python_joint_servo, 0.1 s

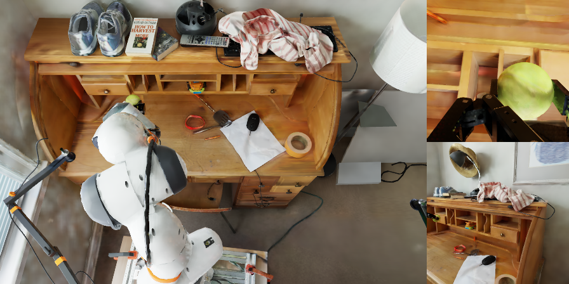R joints 40 14 -10 -122 -115 156 128, 608 321 244, 85 5 -53, -11 99 -7, 63. Camera -31 -91 1218, 45 5 -89, 11 -99 0
arm.servo_j([0.693, 0.243, -0.169, -2.126, -2.013, 2.724, 2.240])
arm.gripper.move(0.063)

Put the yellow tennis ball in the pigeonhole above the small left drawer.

arm.servo_j([0.725, 0.301, -0.127, -2.045, -2.205, 2.605, 2.440])
arm.gripper.move(0.023)
